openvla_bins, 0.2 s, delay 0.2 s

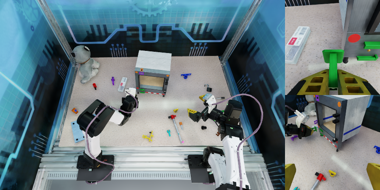R 270 48 853, -66 -43 62, 71 -61 34, 93. L -63 3 1085, 14 -55 82, 99 13 -9, 8. Camera 984, -1 -51 -86

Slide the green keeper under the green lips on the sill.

128 128 128 128 128 128 255 132 127 128 128 128 128 0
